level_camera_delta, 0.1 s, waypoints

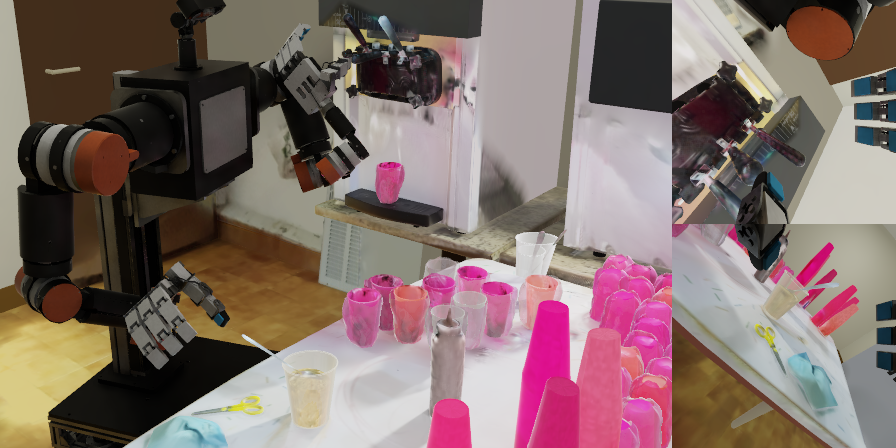R -255 724 1372, 74 62 -27, 35 -2 94, 141, tips -102 -34 150, -162 -199 128, -134 -218 125, -105 -237 123. L -14 300 2175, 49 -13 86, -86 -24 46, 115, tips -105 42 146, -140 179 140, -110 195 139, -78 206 138. Camera 862, 0 34 94, 100 0 0

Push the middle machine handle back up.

R500500500500500500501t500500500i500500500m499499499r500500500 L505530505500500500502t500500500i501499500m501499500r500499500
